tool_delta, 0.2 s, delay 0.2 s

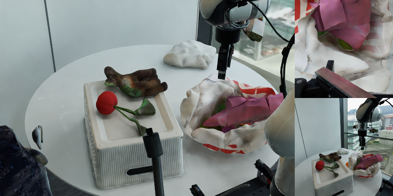R 240 729 1182, 2 100 0, -28 0 -96, 88. Camera 1017, 0 57 82, 100 0 0

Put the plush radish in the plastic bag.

R498504496500498500500
